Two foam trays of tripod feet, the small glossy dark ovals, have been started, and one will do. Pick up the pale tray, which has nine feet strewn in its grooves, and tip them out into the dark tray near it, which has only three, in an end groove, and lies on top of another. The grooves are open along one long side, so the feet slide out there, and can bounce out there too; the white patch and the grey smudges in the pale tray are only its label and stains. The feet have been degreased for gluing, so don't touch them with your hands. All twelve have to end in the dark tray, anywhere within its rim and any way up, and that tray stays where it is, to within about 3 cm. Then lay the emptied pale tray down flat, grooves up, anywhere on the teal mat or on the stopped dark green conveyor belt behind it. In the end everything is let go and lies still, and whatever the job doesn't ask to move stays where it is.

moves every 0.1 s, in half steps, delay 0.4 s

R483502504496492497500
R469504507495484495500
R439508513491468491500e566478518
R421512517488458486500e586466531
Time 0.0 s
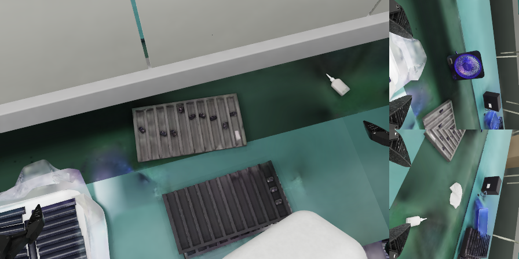C572 R613727335451560563578497563093e607719229 L398725278508557582600500491093e455716180

R403520516485448480500
R388524518485442478500
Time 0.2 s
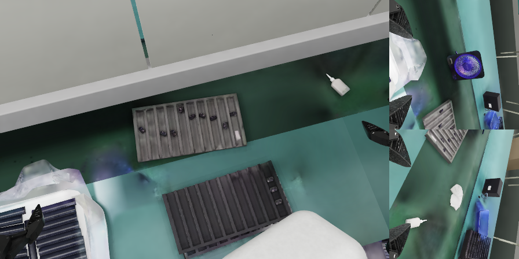C572 R611727336450562561576498565093e608718229 L398725278508557582600500491093e455716180

R382522519487438476500
R386524520490438474500e553434609
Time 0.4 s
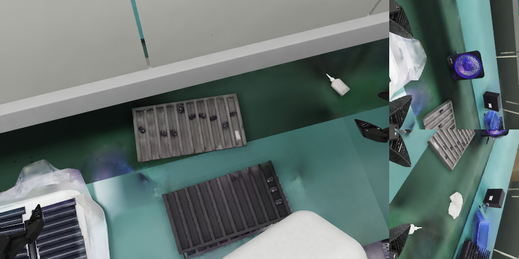C572 R605727337445565552567497574093e614716232 L398725278508557582600500491093e455716180

R390524518494438473489e542426613
R401528516496438469489
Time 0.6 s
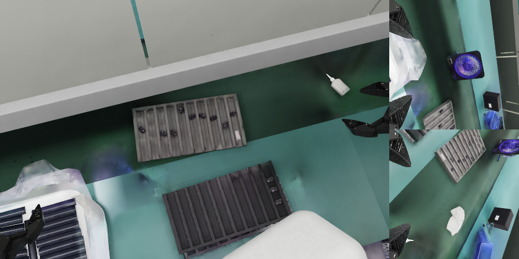C572 R595729339442572538552497585093e622712238 L398725278508557582600500491093e455716180

R399530515498438471480
R400528518502438472485
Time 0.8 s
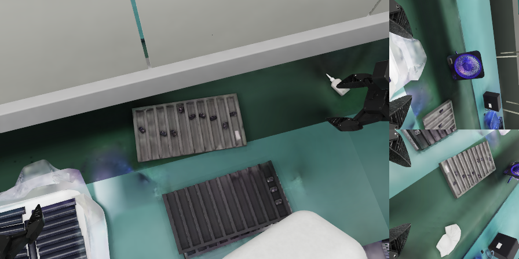C572 R583732341441578522532497595093e626707249 L398725278508557582600500491093e455716180

R404528518506440473481e445450599
R405528516506440473486e438446592
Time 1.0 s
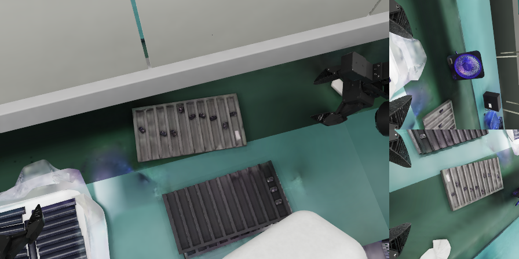C572 R572734343446584508510497599089e629701260 L398725278508557582600500491093e455716180

R417530516510440473481
R417530516514440476486
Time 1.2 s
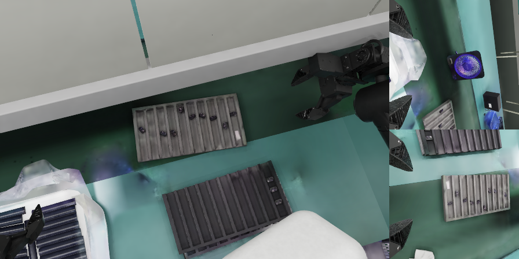C572 R562737344454589497488497599078e625696270 L398725278508557582600500491093e455716180

R421534515516440476481
R423534515517440478486e414460548
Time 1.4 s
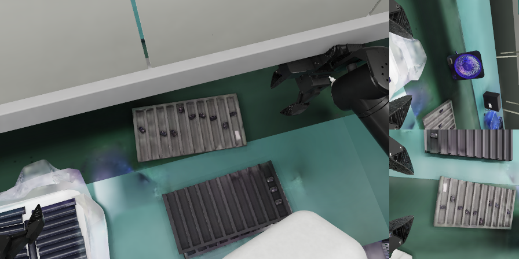C572 R552741345464593490466497594067e619692279 L398725278508557582600500491093e455716180

R427536516519442481480e421458539
R435538517521442481486
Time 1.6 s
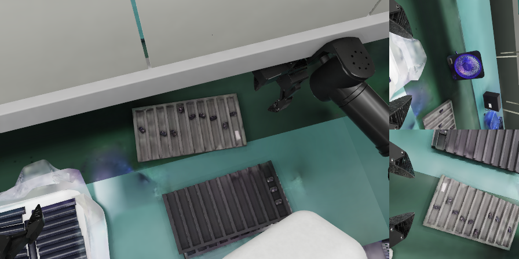C572 R544744347475596487446497584057e611688287 L398725278508557582600500491093e455716180

R437542517525440483481
R441544516524440487486
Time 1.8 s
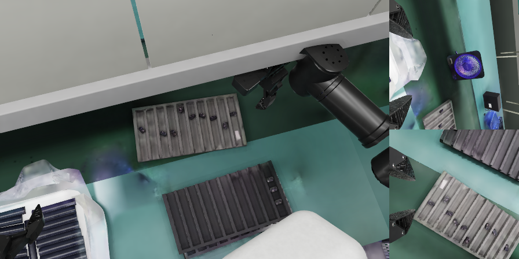C572 R536747348485598488429498570047e602686291 L398725278508557582600500491093e455716180

R449550517526442490491
R453554519525444492500
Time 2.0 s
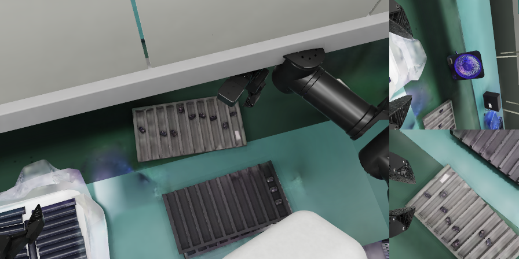C572 R528751350493600493416498554036e594682295 L398725278508557582600500491093e455716180

R465554515521452495500
R476552515519458497500
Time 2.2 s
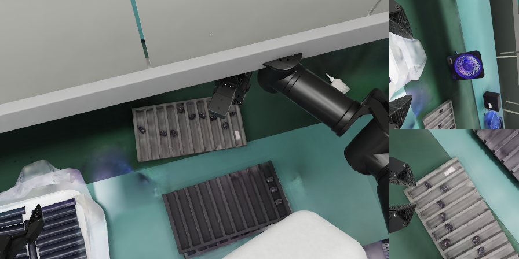C572 R521755351499600502406498533026e586679297 L398725278508557582600500491093e455716180

R490544513514470498500
R495534507508480499500
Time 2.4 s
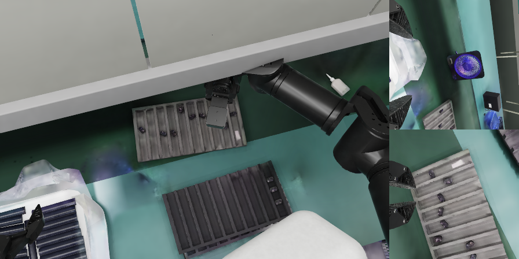C572 R516761353500599511401498513021e580678297 L398725278508557582600500491093e455716180

R499518506504492499500
R502506502
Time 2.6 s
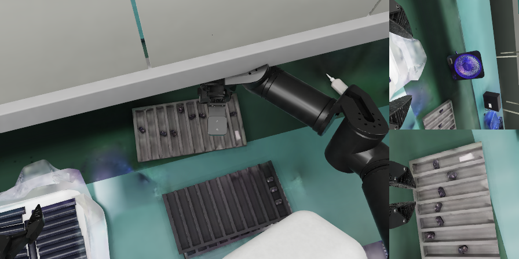C572 R512766355498598519400499496020e576677297 L398725278508557582600500491093e455716180

hold
hold
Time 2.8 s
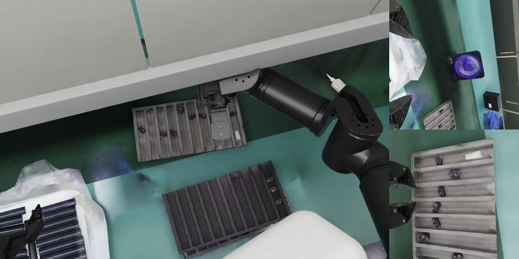C572 R511770356496597523401499486020e574677296 L398725278508557582600500491093e455716180

hold
R495506503
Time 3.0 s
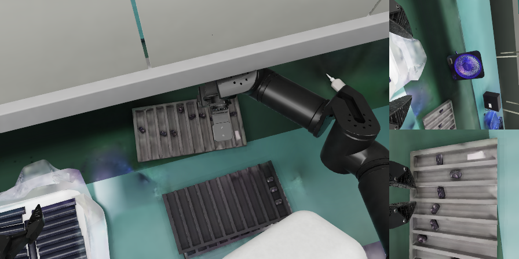C572 R511772356496597524401500484020e573677296 L398725278508557582600500491093e455716180

R489512504
R486516502496500499500
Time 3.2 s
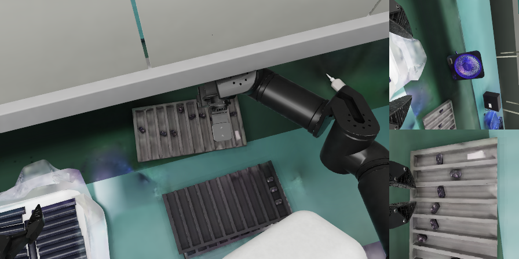C572 R511772356496597524401500484020e573677296 L398725278508557582600500491093e455716180

R488516502
R495518505
R501524504
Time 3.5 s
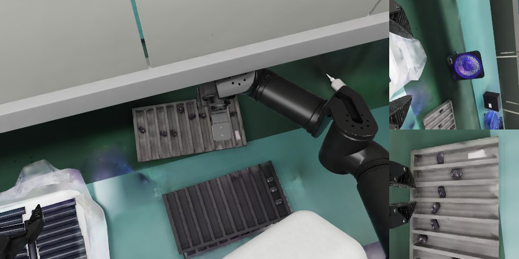C572 R510772357496597524401500484020e571677296 L398725278508557582600500491093e455716180

R504522503
R502516502
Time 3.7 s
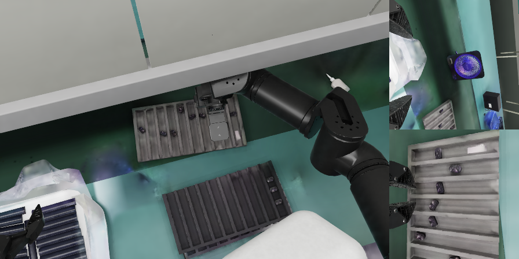C572 R508774357496597522401500484020e567676295 L398725278508557582600500491093e455716180

R502508502
hold
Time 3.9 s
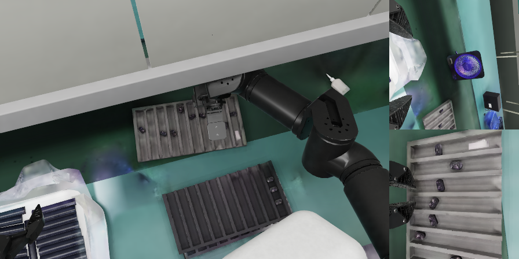C572 R508776357496597522401500484020e562675294 L398725278508557582600500491093e455716180

hold
hold
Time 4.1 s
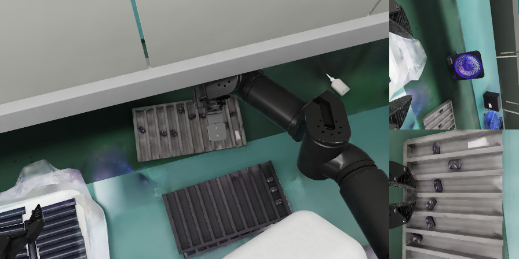C572 R508778358496597523401500484020e560676293 L398725278508557582600500491093e455716180

hold
hold
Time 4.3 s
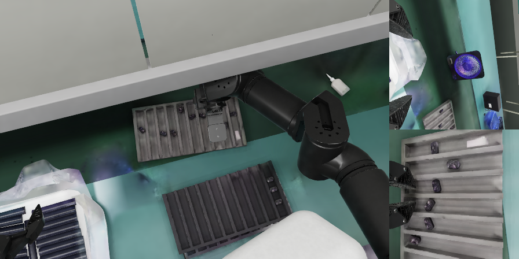C572 R508779357496597523401500484020e560676293 L398725278508557582600500491093e455716180

R498500500500500500479
R500500500500500500479
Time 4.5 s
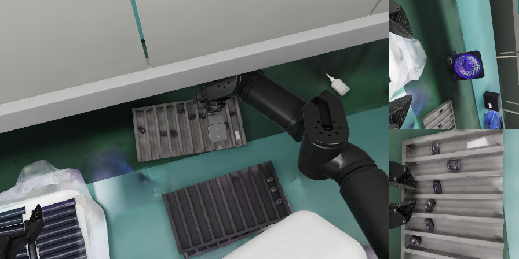C572 R508779358496597523401500484020e560676293 L398725278508557582600500491093e455716180

R500500500500500500486
hold
hold
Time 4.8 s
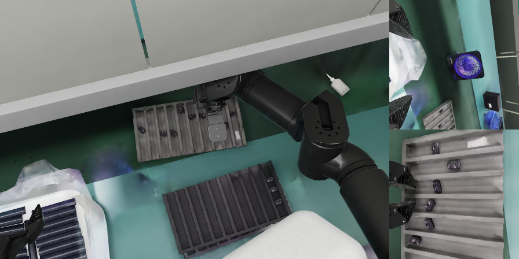C572 R508779358496597523401500484017e560676293 L398725278508557582600500491093e455716180

hold
R500488500
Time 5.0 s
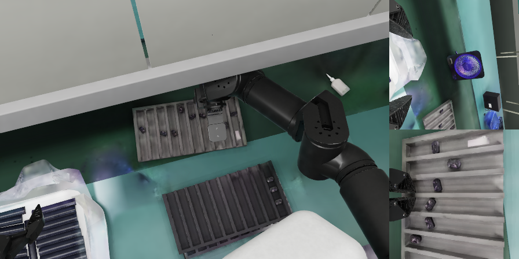C572 R508779358496597523401500484004e560676293 L398725278508557582600500491093e455716180

R500478500
R500460500
R500448498
R506444485
